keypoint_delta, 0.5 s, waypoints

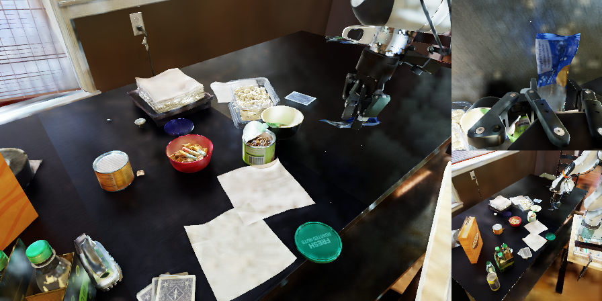R 287 387 611, -19 98 -6, 14 -3 -99, 44. Camera 493, -3 61 79, 100 4 0

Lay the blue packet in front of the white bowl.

R492563505501499467491502544
